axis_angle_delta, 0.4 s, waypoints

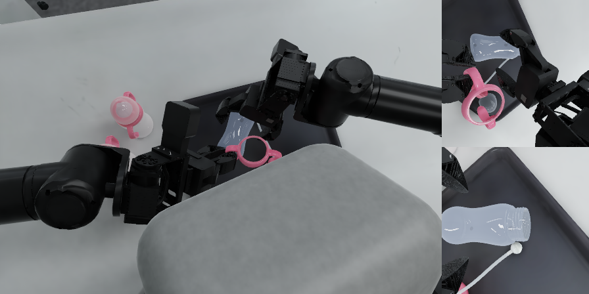R 312 -49 62, -12 32 -94, -50 -84 -22, 92. L 245 -9 171, 26 -58 -77, -57 -74 36, 10. Camera 148 25 826, 17 -3 -98, -17 -99 0

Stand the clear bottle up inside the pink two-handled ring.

right position: -0.3 0.5 -1.4; rotation: -0.30 0.83 0.47 0.3
left position: 0.6 0.6 1.1; rotation: -0.04 -0.75 -0.66 6.5; gripper: 0.0
